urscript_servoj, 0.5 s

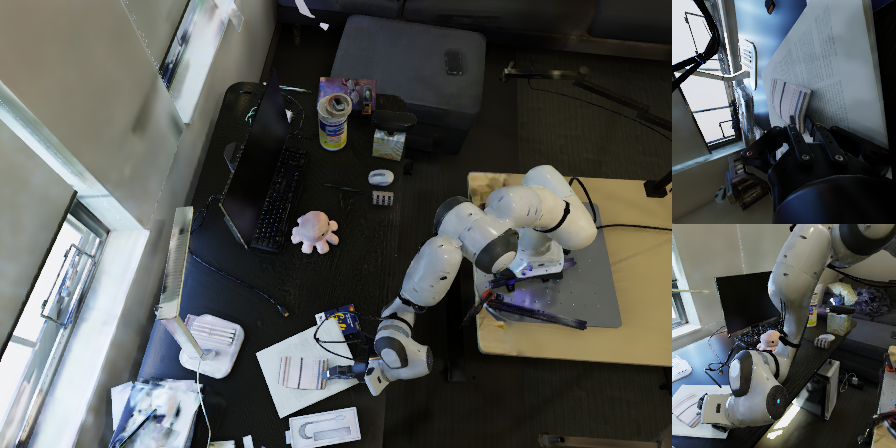R joints 24 56 18 -97 -133 136 55, 618 436 28, 84 11 -52, -52 -6 -85, 25. Camera 558 627 1514, 4 -44 -90, -100 -6 -1
servoj([0.4235, 0.9724, 0.3187, -1.6877, -2.3142, 2.3768, 0.9544])
rq_move(183)

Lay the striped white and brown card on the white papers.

servoj([0.4270, 0.9641, 0.3183, -1.6925, -2.3129, 2.3676, 0.9525])
rq_move(182)
